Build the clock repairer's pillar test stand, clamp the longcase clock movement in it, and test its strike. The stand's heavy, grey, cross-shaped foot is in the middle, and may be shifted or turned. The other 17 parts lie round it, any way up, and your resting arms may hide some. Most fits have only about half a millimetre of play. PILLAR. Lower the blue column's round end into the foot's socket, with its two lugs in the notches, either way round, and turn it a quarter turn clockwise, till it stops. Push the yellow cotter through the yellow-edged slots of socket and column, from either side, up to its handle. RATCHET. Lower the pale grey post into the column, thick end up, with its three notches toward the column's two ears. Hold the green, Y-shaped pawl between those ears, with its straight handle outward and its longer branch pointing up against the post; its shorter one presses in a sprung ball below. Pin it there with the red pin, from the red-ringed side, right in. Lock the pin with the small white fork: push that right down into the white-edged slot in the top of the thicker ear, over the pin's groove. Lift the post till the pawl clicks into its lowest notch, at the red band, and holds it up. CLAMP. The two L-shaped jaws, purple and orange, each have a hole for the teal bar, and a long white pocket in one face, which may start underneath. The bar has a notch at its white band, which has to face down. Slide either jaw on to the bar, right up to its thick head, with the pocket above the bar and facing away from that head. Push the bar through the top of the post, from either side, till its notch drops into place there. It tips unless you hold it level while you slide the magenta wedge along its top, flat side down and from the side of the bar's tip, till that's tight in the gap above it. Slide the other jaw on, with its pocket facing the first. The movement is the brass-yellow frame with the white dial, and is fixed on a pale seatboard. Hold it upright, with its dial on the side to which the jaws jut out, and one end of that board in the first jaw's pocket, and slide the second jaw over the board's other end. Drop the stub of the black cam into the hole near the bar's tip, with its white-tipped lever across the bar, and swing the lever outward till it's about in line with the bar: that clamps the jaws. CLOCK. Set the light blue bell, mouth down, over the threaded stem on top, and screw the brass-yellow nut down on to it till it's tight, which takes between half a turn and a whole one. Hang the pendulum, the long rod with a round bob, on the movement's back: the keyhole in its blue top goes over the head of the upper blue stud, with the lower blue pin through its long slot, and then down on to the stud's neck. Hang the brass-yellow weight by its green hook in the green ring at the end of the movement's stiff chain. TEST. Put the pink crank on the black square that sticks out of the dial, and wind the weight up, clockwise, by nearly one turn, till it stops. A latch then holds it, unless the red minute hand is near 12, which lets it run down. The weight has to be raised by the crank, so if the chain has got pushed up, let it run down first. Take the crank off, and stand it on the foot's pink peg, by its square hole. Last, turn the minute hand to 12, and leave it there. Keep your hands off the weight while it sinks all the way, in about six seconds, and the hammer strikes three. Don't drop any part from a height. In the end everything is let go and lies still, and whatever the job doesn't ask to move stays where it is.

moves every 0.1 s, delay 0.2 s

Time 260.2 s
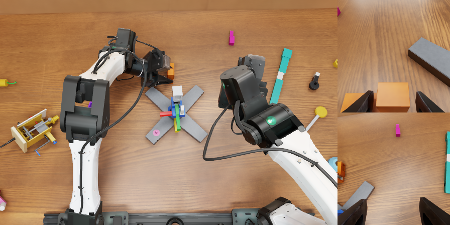C570 R546669334508569572599503485055 L503716362587550501500502400043

R534523514494500500500 L477482506503499500500
R533527514493500500500 L477477509505499500500
R521524510493499499500 L485478510506500499500
R519526510493499499500 L492480510507500499500
R523528513494500500500 L497483509507500499500
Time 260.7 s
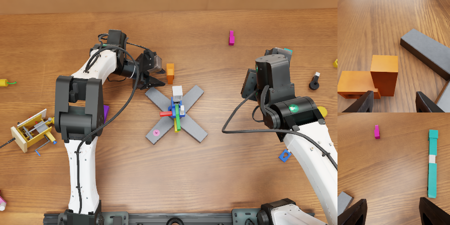C570 R562674339512572568598504478055 L496716360586551499501496400043

R532533514493502500500 L498485507505500500500
R523527509493500500500 L498485506504500500500
R520528509493500500500 L497485506504499500500
R523530512494500501500 L498486506504499500500
R530537514493502500500 L498487505503499500500
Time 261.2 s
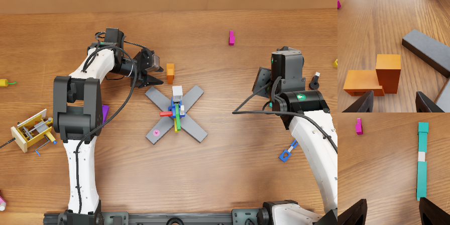C570 R571682343514576563597503475055 L495715361587550500500499400043

R521530508494501500500 L498488504
R518531507494500500500 L499489504
R521532510495501501500 L499492503
R527541511493502501500 L499496501
R527546510492503501500
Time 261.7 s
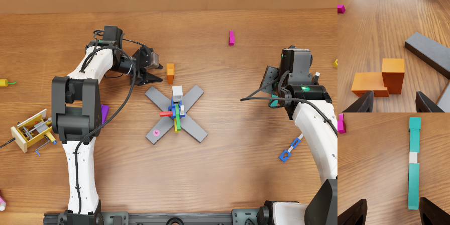C570 R580691348516579559596502471055 L494712362587550502501502400043

R523543509492502501500
R519538508493502501500
R516531508495501501500
R511518508
R510514509
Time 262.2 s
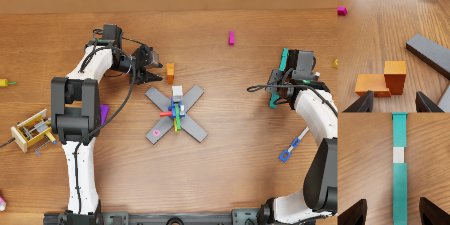C570 R589706351518585550594500465055 L494711362587550502501503400043

R509513511
R509515510
R508515509499500500500
R508513508
R508512508
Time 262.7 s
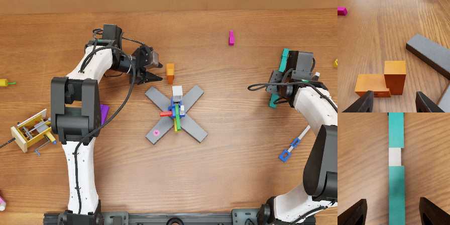C570 R591711353518585549594500465055 L494711362587550502501503400043

R509511509500501500500
R509511509
R508509508
R507505508
R507502508
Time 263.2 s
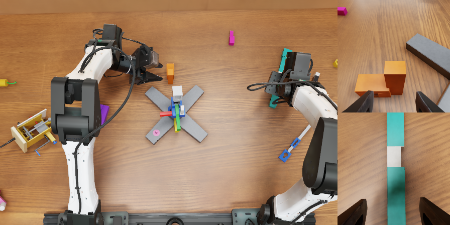C570 R591715354519586548594499465055 L494711362587550502501503400043

R507502508
R507502508
R507502508
R505501506
R502499505
R501499503
